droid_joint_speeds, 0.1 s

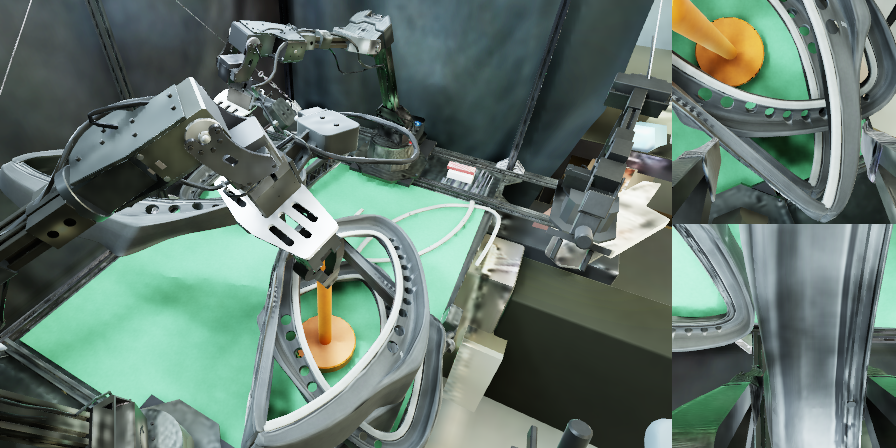R joints -17 20 -36 -12 94 -117, 189 -2 276, 26 11 -96, -17 98 7, 44. L joints -40 -26 0 6 93 -21, -155 251 366, -17 -36 -92, -94 33 4, 74. Camera -335 523 723, 34 -65 -68, -89 -47 1

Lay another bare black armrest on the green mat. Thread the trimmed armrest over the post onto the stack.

[-0.17, 0.19, -0.13, 0.09, -0.16, -0.44, 1.00, 0.20, -0.08, -0.15, 0.05, -0.01, 0.21, 0.00]
